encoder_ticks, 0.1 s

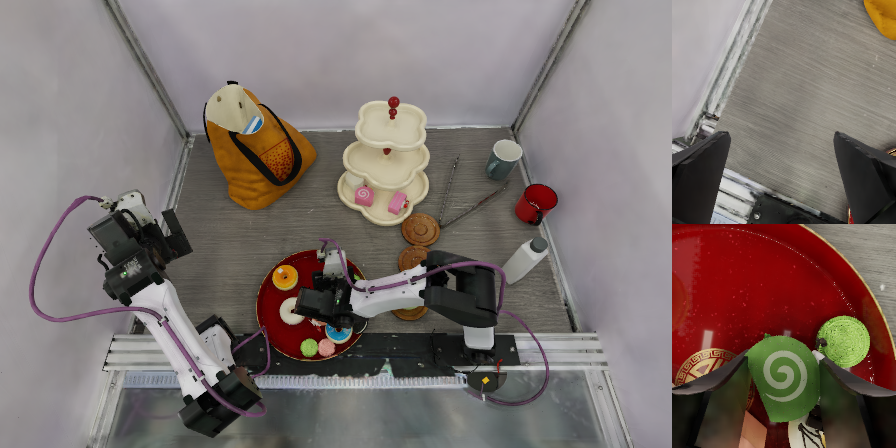R joints 80 107 60 -24 47 63, 159 38 32, 76 10 -65, 15 -99 2, 48. L joints 39 43 59 -56 10 9, 179 417 245, 69 33 -64, 42 -91 -1, 86. Camera -185 -6 963, 50 4 -86, 1 -100 -4
2959,3267,2733,1778,2586,2767,48,2486,2537,2714,1413,2165,2152,86

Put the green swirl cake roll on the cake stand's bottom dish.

2959,3220,2776,1684,2591,2766,41,2486,2537,2714,1413,2165,2152,86
